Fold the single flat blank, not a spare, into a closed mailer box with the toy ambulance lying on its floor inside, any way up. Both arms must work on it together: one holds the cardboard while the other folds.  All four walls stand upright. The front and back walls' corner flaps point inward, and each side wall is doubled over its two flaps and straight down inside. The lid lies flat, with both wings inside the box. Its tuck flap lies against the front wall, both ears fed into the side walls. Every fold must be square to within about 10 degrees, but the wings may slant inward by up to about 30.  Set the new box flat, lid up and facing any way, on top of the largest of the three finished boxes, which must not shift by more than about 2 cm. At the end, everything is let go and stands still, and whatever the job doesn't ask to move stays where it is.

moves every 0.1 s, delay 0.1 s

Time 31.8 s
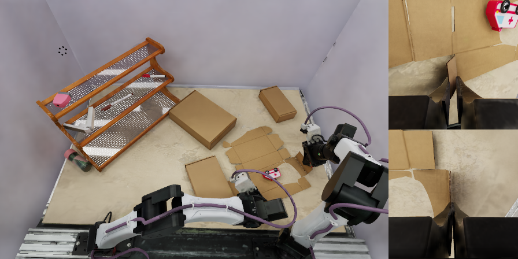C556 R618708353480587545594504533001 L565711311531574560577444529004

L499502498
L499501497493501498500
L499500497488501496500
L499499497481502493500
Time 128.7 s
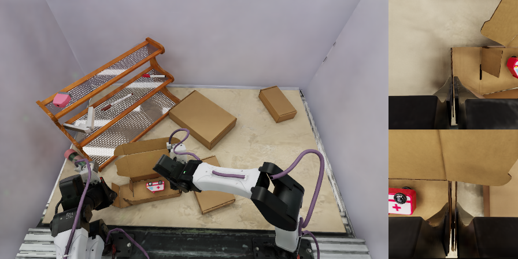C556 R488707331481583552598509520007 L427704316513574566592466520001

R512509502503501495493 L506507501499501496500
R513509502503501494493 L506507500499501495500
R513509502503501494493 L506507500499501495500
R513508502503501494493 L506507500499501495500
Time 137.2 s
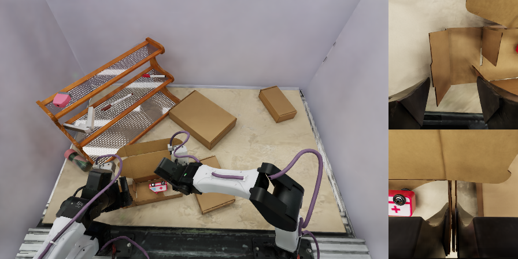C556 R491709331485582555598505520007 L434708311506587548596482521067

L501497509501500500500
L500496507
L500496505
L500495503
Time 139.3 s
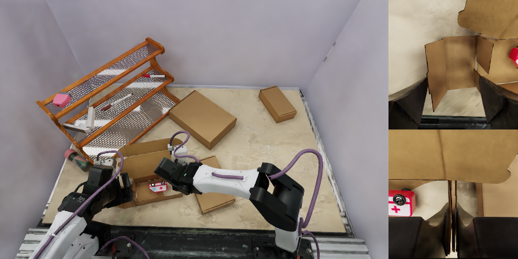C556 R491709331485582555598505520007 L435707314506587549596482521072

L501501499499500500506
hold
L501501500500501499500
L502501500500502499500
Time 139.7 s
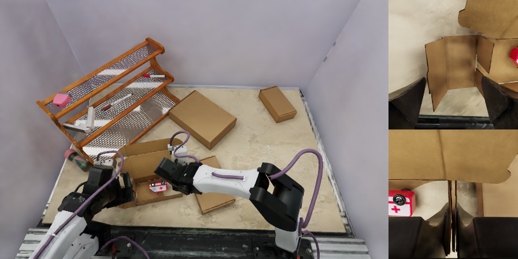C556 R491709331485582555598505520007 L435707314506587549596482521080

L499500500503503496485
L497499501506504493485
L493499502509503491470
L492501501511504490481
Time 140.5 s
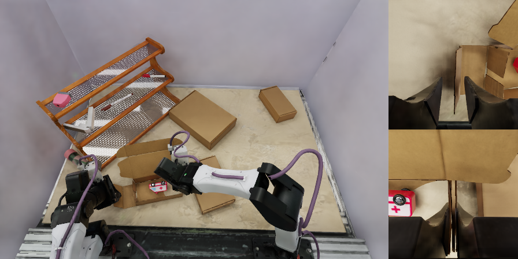C556 R491709331485582555598505520007 L427706315509581559592471525031

L507503502505507497500
L507503501503506497500
L505503501503504498480
L504503502503503498480
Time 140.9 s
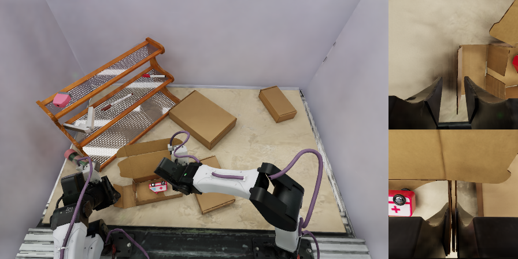C556 R491709331485582555598505520007 L427706315513579560592468523028

L504503502502503498485
L504503501502502498500
L503502501502502498500
L502501502
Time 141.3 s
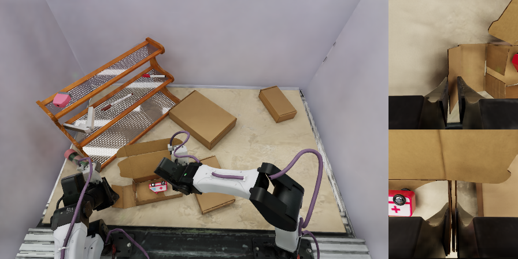C556 R491709331485582555598505520007 L428707315515578560592467521011

L501500502
L501499502501501500490
L500499501500500500490
L498500500499499501494
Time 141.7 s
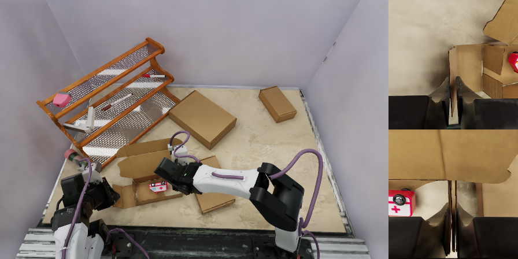C556 R491709331485582555598505519007 L429707316517577562592464519004

L497501499
L498501499
L497501499
L497501499
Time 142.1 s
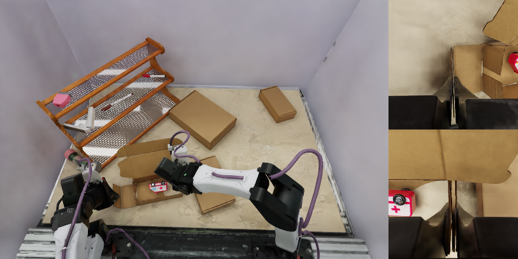C556 R491709331485582555598505519007 L429707316517577562591464519001

L497501498
L497498498498497503500
L497495498497496504500
L499488499496495508500
L500480500497494510500
L504475502497494510500
L505474503498493510500
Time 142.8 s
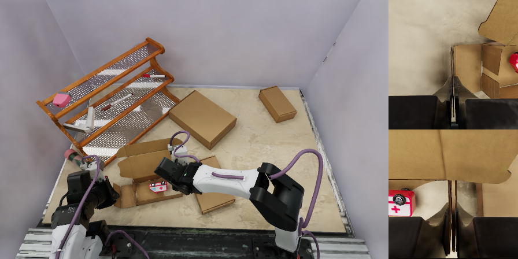C556 R491709331485582555598505520007 L429705316512579560594471520001

L509476504499493509500
L512477505499493508500
L515480506500494507500
L517482506500494506500
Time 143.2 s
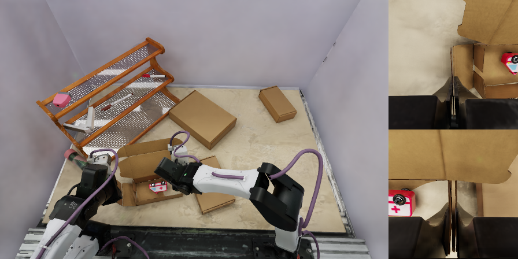C556 R491709331485582555598505520007 L433699317502581559597483520001

L513487505500494503500
L513490505501495501500
L512492504501495500500
L514494504501496500500
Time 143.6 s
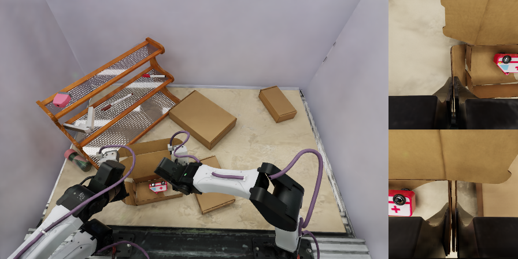C556 R491709331485582555598505520007 L438695318494582557598492521001

L515494504500497499500
L512496503500497498500
L511497502499498498500
L510498501499499499500
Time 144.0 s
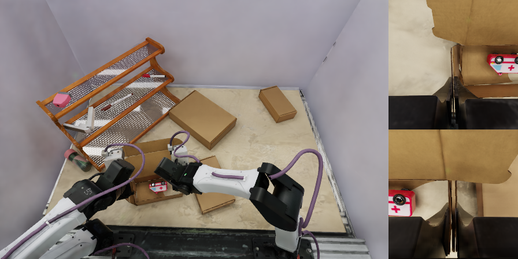C556 R491709331485582555598505520007 L441694318493582557598494521001

L510496501499500500500
L508494500
L506494500
L503494499
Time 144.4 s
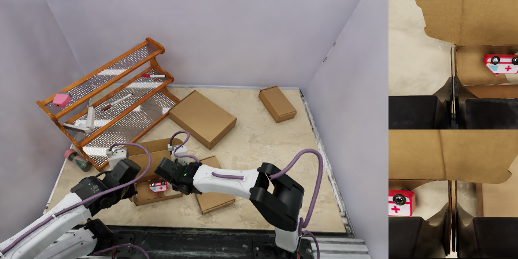C556 R491709331485582555598505520007 L443695319491582556598496521001

L502495499
L502495499
L502495499
L502495499
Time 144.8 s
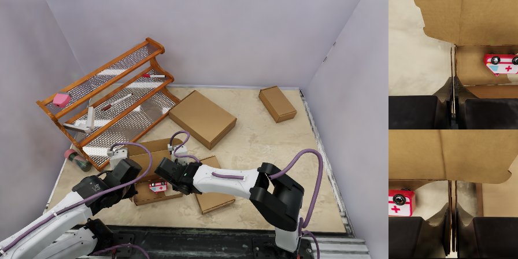C556 R491709331485582555598505520007 L444695319491583556598497521001

L502496499
L502497499
L501499498
hold
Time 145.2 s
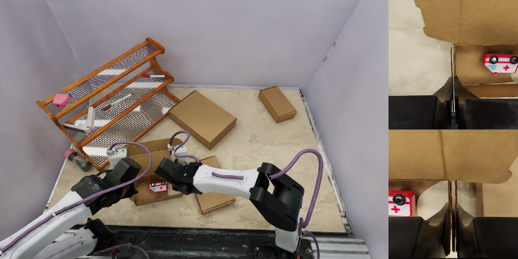C556 R491709331485582555598505520007 L444694319491583556598496521001

hold
hold
hold
hold
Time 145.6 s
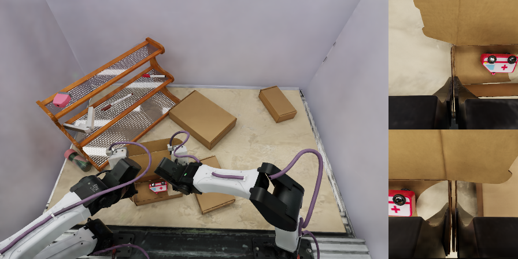C556 R491709331485582555598505520007 L444693319492583556598495521001

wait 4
L499501499500501500514
L499501499500501500508
L499501499500500500507
hold
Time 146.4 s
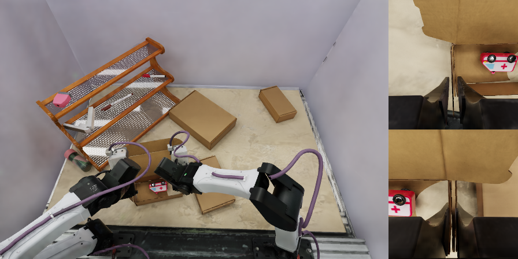C556 R491709331485582555598505520007 L444693319493583556598494521010

L499502501
L499502501
L499502501
L499502501500500501518
L499502501500500501518
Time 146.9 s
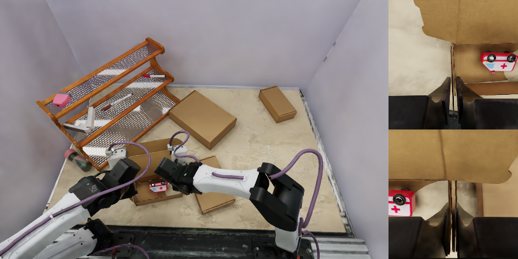C556 R491709331485582555598505520007 L444693318493583556598494521010

L498501500499500501514
L498499499
L499489498499501501513
L500480497499502501513
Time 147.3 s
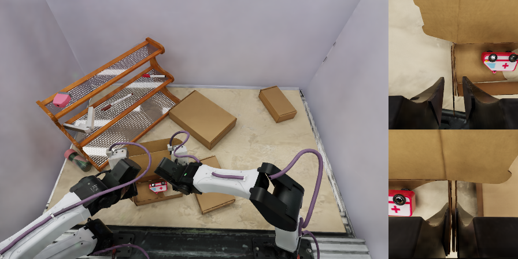C556 R491709331485582555598505520007 L444694318493583555598495521026

L493474496500503497515
L486470497502504492507
L478484496504502489505
L474497496505501489500
